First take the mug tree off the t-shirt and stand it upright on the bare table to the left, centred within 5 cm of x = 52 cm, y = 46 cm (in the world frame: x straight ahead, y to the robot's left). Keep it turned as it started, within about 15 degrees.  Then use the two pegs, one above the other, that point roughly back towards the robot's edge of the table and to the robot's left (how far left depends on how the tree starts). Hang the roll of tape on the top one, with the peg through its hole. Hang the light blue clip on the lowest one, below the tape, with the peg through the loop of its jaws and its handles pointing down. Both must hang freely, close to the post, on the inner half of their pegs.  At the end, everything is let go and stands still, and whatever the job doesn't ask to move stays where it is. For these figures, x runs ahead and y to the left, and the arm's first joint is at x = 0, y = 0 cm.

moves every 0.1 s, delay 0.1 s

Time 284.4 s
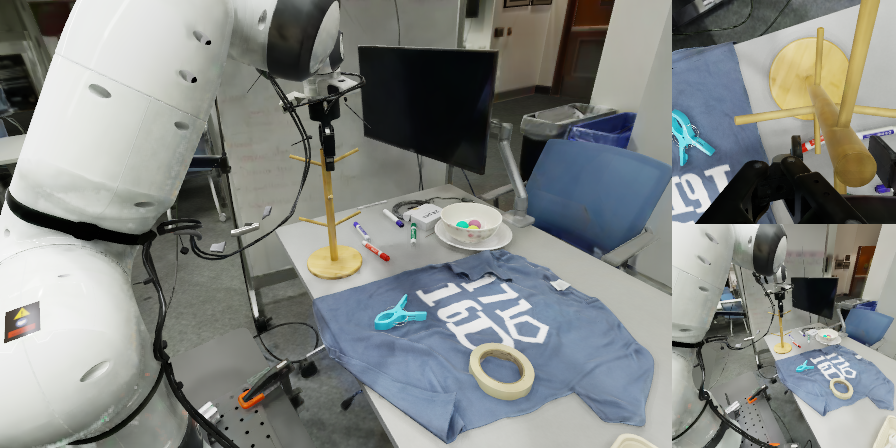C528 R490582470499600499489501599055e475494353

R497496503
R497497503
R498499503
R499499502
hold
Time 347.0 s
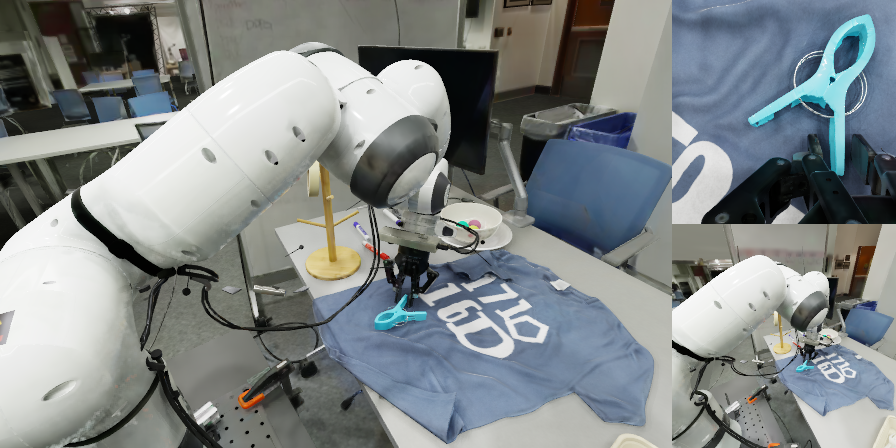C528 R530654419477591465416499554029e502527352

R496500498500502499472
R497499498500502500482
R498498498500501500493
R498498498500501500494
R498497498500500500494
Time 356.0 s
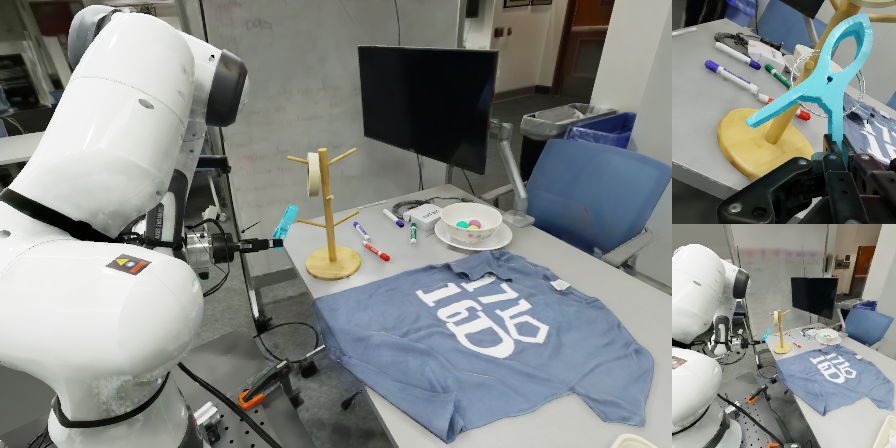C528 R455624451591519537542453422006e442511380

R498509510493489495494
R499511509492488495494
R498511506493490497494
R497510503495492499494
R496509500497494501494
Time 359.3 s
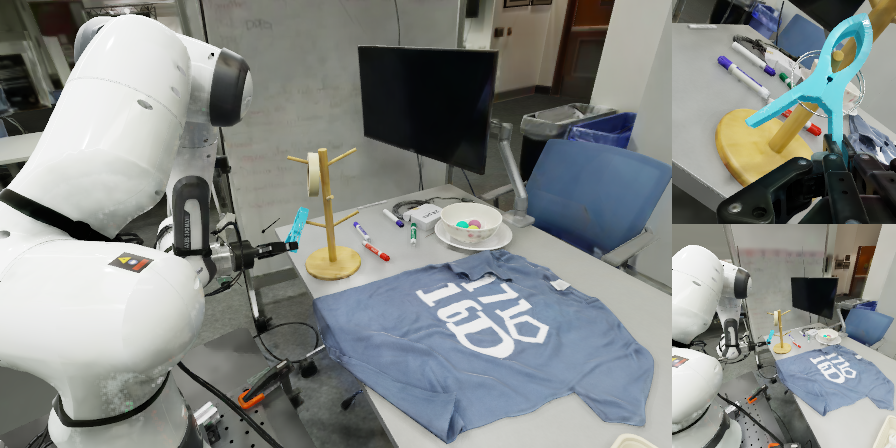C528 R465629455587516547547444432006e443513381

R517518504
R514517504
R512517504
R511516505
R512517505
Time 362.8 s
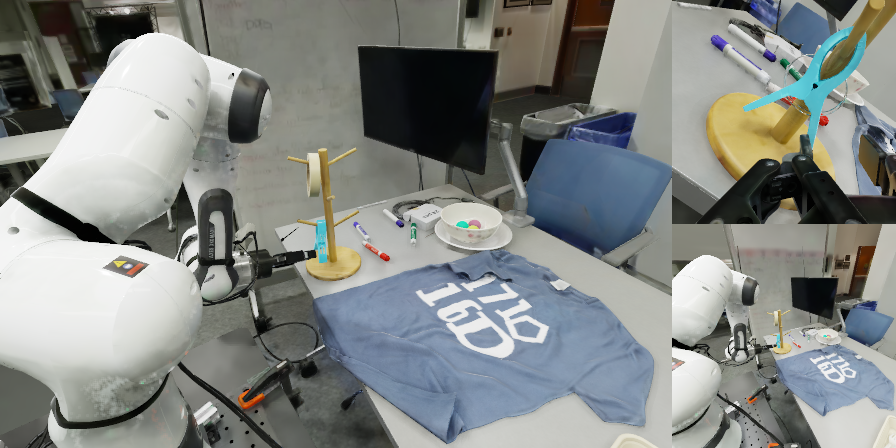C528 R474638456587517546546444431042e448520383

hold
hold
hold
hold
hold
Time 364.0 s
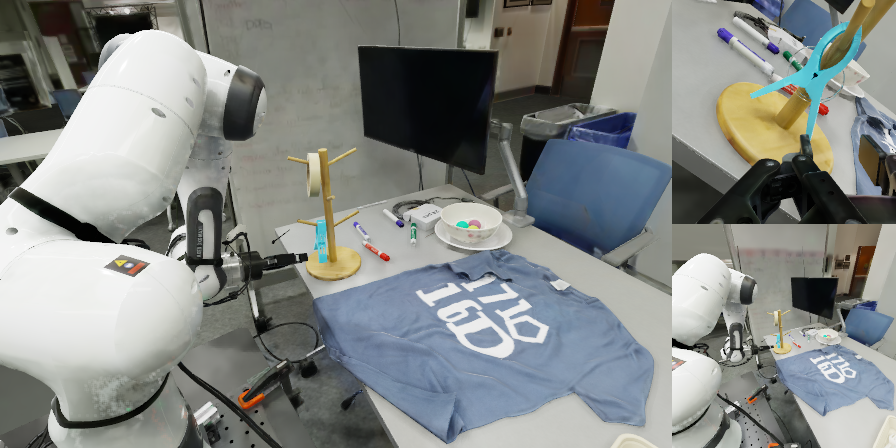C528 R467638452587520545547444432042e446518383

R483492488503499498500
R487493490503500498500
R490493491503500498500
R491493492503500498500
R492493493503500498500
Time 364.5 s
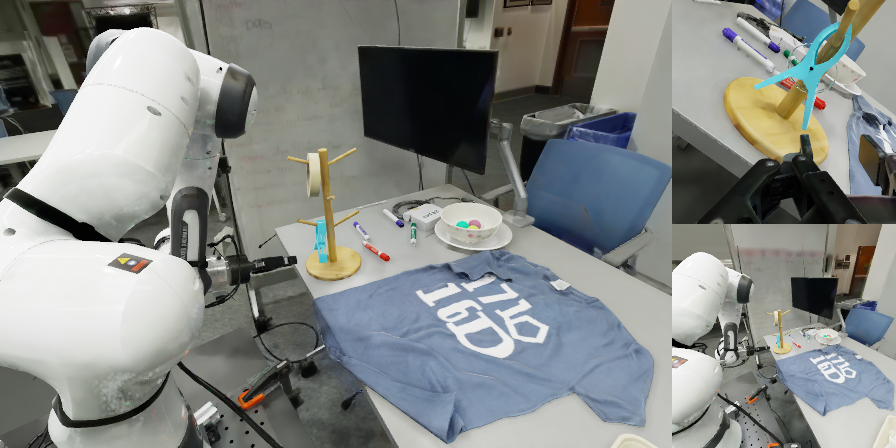C528 R461637449587519545548443433042e443517383

R492493493503500498500
R491493494503500498500
R493494495503500498500
R495494496503500499500
R498495498503500499500
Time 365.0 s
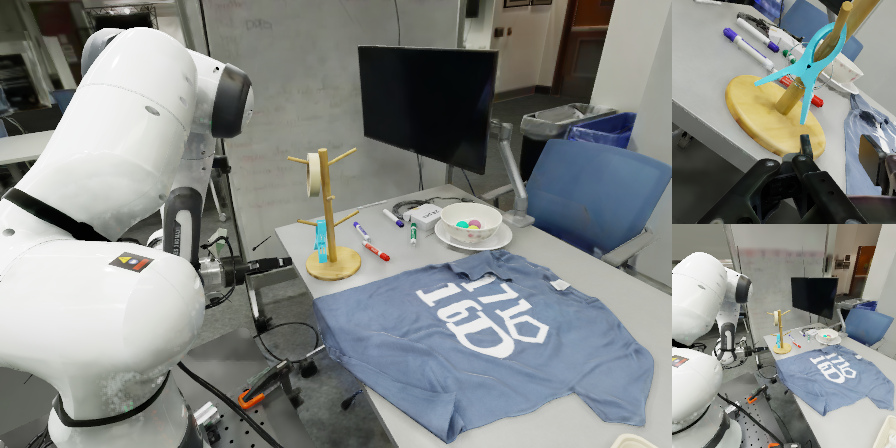C528 R458637447587519545547443433042e442517383

R499495498503500499500
R500495499503500498500
R500495499
R499496499
R499498500
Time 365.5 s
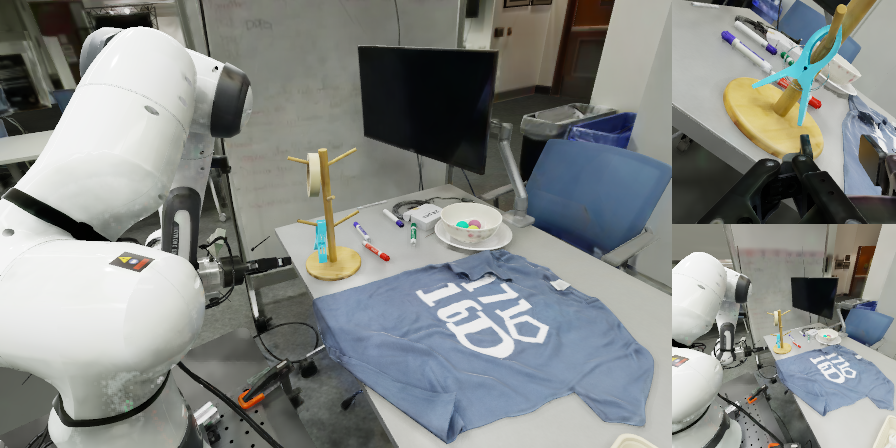C528 R458636446587518545547444432042e442517383

hold
hold
hold
R502501500
hold
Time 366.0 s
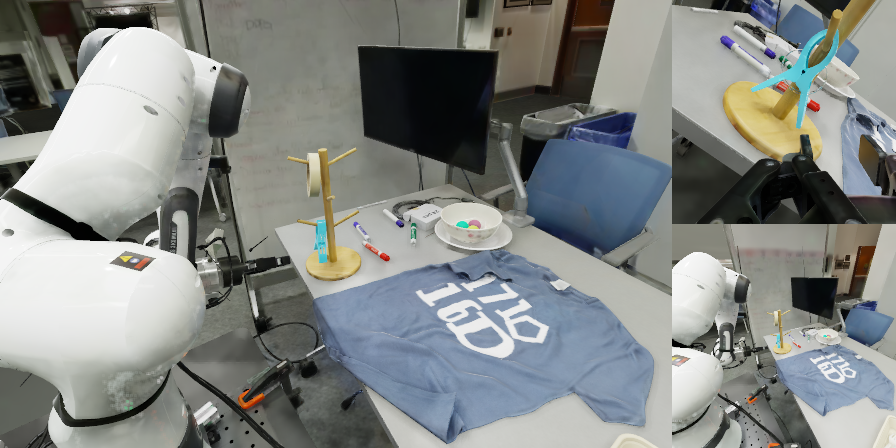C528 R458635446587516546546444431042e441517383

hold
hold
hold
hold
hold
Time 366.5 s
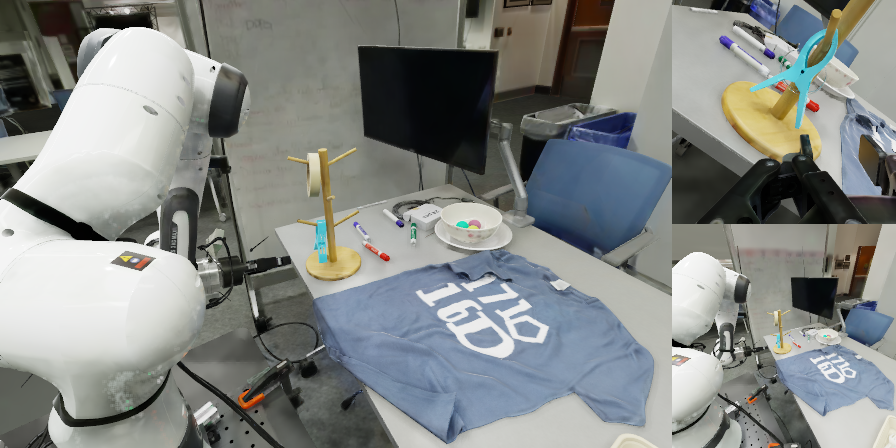C528 R458635446587516546546444431042e441517383

hold
hold
hold
hold
hold
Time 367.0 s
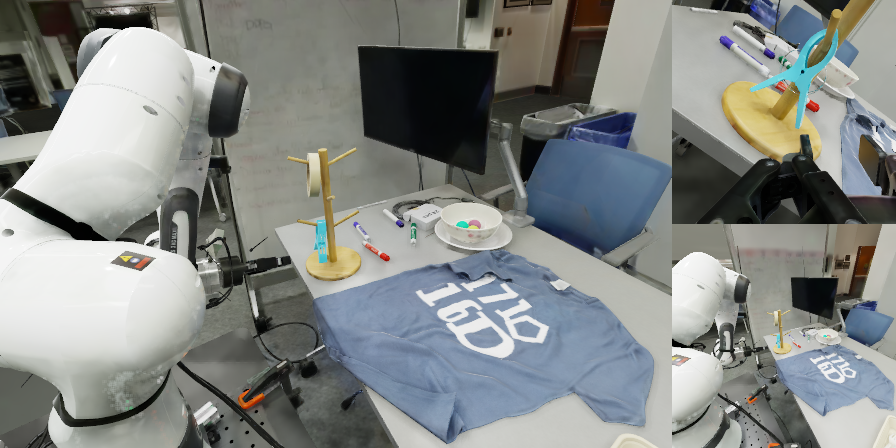C528 R458635446587516546546444431042e441517383

hold
hold
hold
hold
hold
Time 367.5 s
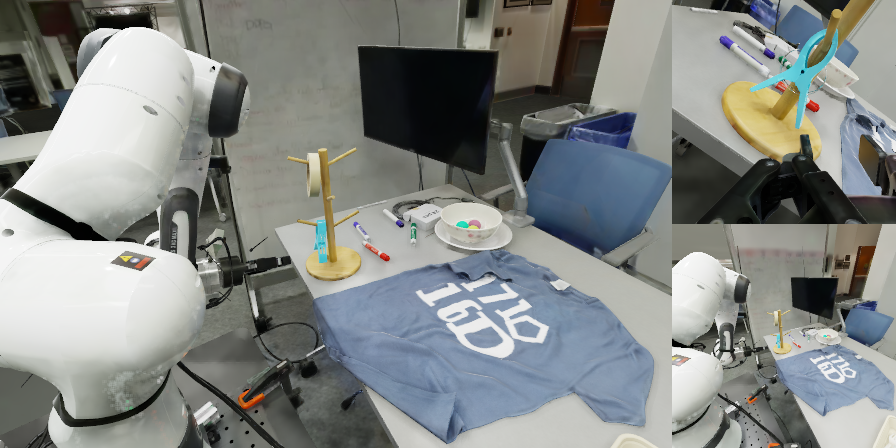C528 R458635446587516546546444431042e441517383

done
